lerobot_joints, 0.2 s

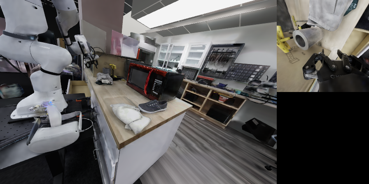R joints 71 -7 -20 -148 -40 165 -13, 429 -323 131, 27 -39 -88, -9 90 -43, 61. Camera -663 -128 317, 69 -62 -36, -60 -78 19
{"j1.pos": 71.1, "j2.pos": -7.3, "j3.pos": -19.8, "j4.pos": -147.6, "j5.pos": -39.5, "j6.pos": 164.7, "j7.pos": -12.9, "grip.pos": 70}

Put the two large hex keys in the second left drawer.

{"j1.pos": 74.5, "j2.pos": -7.9, "j3.pos": -26.8, "j4.pos": -141.0, "j5.pos": -19.9, "j6.pos": 160.2, "j7.pos": -33.2, "grip.pos": 71}
